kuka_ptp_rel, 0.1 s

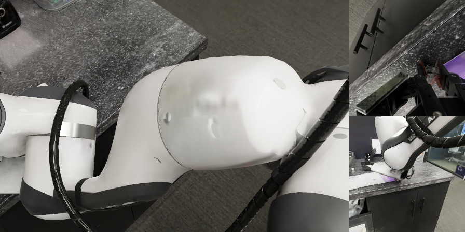R joints 16 58 5 -70 -37 138 87, 778 224 19, 33 -23 -92, 67 74 5, 25. Camera 296 317 777, 38 -37 -85, -69 -73 0

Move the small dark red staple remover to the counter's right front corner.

PTP_REL {A1 -0.63, A2 -1.22, A3 0.17, A4 -0.98, A5 0.10, A6 -0.03, A7 -0.52}
GRIP(0.3)
